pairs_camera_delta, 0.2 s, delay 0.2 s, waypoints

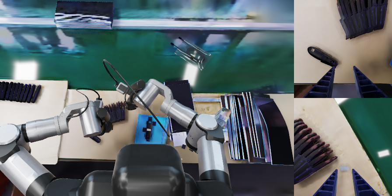R -83 10 1287, -38 7 92, 50 -83 27, 29. L -209 147 1180, 0 22 98, 100 1 0, 38. Camera 1268, 0 -30 -95

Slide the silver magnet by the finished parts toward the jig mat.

R: position x=+2 y=+8 z=+22 rotation rx=+0.0 ry=+0.6 rz=-0.9 grip=+1 | L: position x=+0 y=+0 z=+0 rotation rx=+0.0 ry=-0.1 rz=+0.0 grip=+1
